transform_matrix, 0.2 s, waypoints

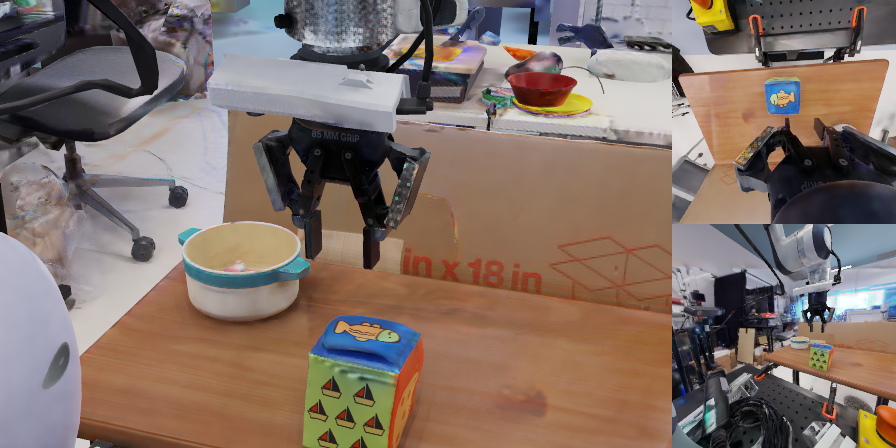R 496 -15 146, 0 -1 -100, 1 100 -1, 47. Camera -117 -242 467, 85 32 -42, 35 -94 0
matrix: -1.000 0.005 0.004 0.496 0.005 1.000 -0.007 -0.015 -0.005 -0.007 -1.000 0.146; gripper: 0.047

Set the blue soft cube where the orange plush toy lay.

matrix: -1.000 0.017 -0.001 0.478 0.017 1.000 -0.003 -0.034 0.001 -0.003 -1.000 0.142
